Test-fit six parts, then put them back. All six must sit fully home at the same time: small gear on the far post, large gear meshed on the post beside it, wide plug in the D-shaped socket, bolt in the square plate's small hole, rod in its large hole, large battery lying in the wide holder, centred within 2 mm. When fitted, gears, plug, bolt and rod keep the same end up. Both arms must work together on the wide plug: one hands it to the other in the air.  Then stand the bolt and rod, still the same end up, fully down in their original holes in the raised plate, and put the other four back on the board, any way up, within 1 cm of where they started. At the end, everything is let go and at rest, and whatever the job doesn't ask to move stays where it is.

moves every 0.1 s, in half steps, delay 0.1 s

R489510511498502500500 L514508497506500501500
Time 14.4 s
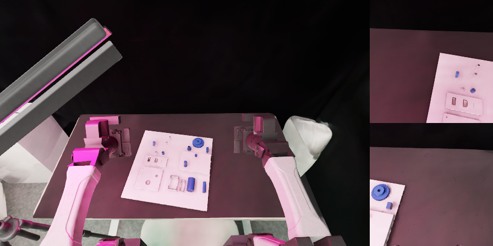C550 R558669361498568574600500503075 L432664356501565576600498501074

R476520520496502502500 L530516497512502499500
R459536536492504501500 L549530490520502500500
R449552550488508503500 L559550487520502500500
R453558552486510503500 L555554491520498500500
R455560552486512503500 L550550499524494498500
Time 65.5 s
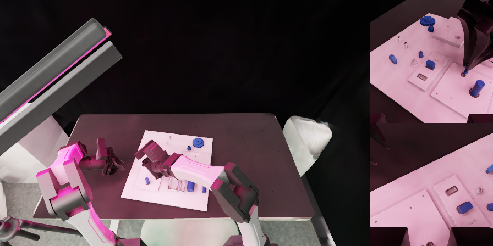C550 R462709352449576540562500579009 L427703358583546532537499407028

R500496504
R500496504
R500498504
R498496502
R498496502
R498496502502498500491
R498500504
R498502502
R500506502
R500510500
R500512500500498498491
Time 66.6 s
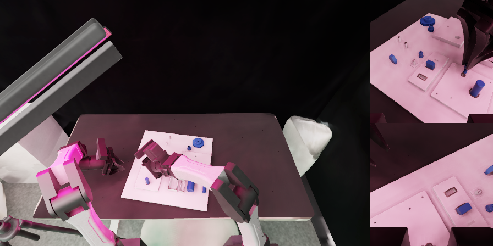C550 R461709352448575541561500579009 L427703358583546532537499407028

R502516498
R504516498
R504516498
R502516498
R502516496
R502516496
R504516496
R504512496
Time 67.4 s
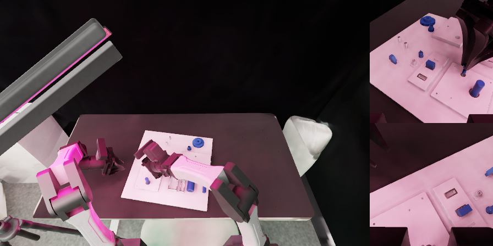C550 R461709353448575541561499579009 L427703358583546532537499407028

R504510496
R504508496
R504508496
R504508496
R504508496
R504506496
R502502498
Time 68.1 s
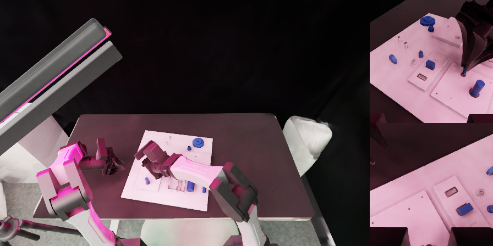C550 R462711352449576540561499579009 L427703358583546532537499407028

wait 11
R500500500
R500502500
R500504500
R500506500
R498506500
R500508500
R498510500
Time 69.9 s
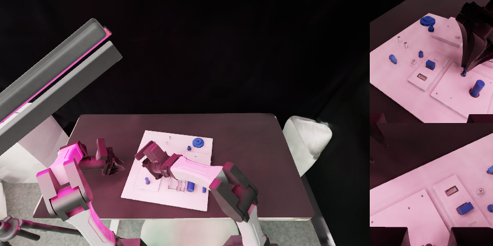C550 R461711352449576540561499579009 L427703358583546532537499407028

R500510500
R498512500
R498510500
R498510500
R498508502
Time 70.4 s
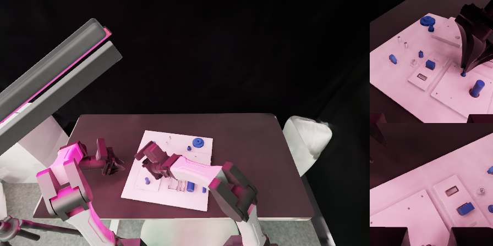C550 R461712353449576540561499579009 L427703358583546532537499407028

R498508502
R498508502
R498506502
R498504502
R496504502
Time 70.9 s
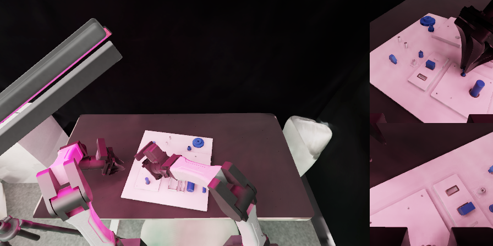C550 R461712353449576540561499579009 L427703358583546532537499407028

R496504502
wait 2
R498496502
R498496502
R498496500
R496496500
R498496500
R498496502
R498496502
R500498502
R500500502500502504491
R500502502
R500504500499502506491
hold
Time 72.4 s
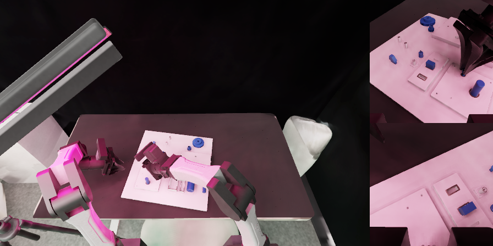C550 R461713353449576540561499579009 L427703358583546532537499407028

hold
hold
hold
R500498500500502504519
R500498500500502504519
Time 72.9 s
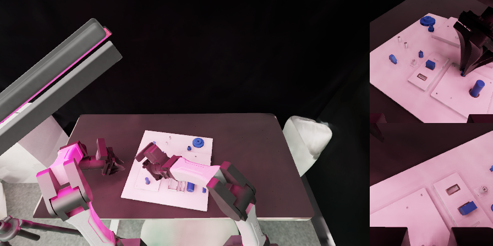C550 R461714353449576540561499579010 L427703358583546532537499407028

R500498500500502504518
R504500496
R509500495
R508500497
R508498497
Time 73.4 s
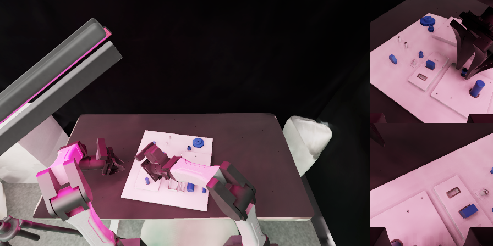C550 R460714353447574541562500579029 L427703358583546532537499407028

R506478499500500500500
R506460499504500504500
R504424498509500511500
R500394500513500515500
R503376506518500520500
R509376513518500522500
R536414529517508516500
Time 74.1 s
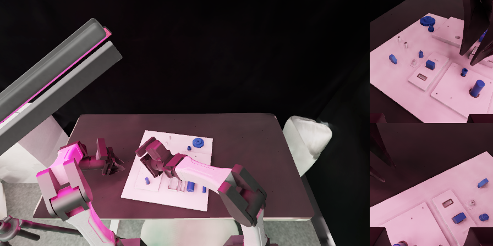C550 R460699354441566546562500579029 L427703358583546532537499407028

R558452545513516511500
R569480554510522505500
R571494559510522503500
R567486560512522505500
R565478560515522507500
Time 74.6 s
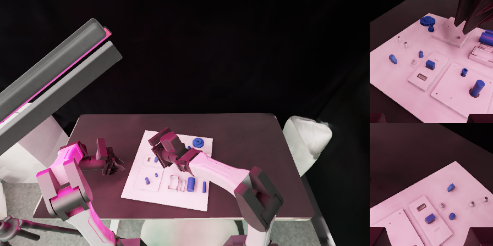C550 R474693363444560556571501571029 L427703358583546532537499407028

R546472548515516507500
R546470550517516510504
R551472553517518508500
R563476560517520508500
R548476550514516505500
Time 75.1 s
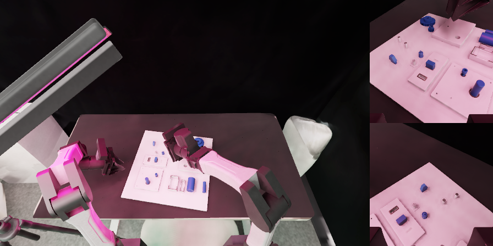C550 R485693373449555565579500562032 L427703358583546532537499407028

R550476551515516507500
R550476551515516507500
R561480558515520507500
R565496560512522505500
R555508553510520503500
